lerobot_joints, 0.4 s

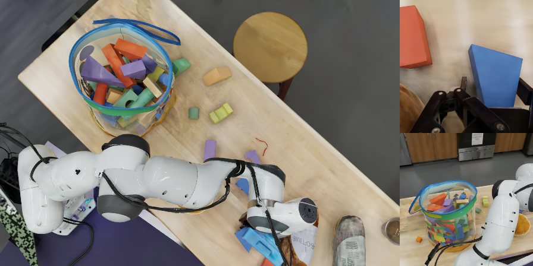R joints -46 43 -24 -81 0 103 -61, 602 214 18, -17 -39 -90, -98 13 13, 74. Camera 421 216 1436, -10 14 -99, 85 53 -1
{"j1.pos": -46.3, "j2.pos": 42.6, "j3.pos": -24.3, "j4.pos": -81.2, "j5.pos": 0.1, "j6.pos": 103.4, "j7.pos": -61.3, "grip.pos": 83}

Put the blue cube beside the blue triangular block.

{"j1.pos": -46.1, "j2.pos": 40.0, "j3.pos": -24.7, "j4.pos": -80.7, "j5.pos": -0.2, "j6.pos": 100.4, "j7.pos": -63.1, "grip.pos": 83}
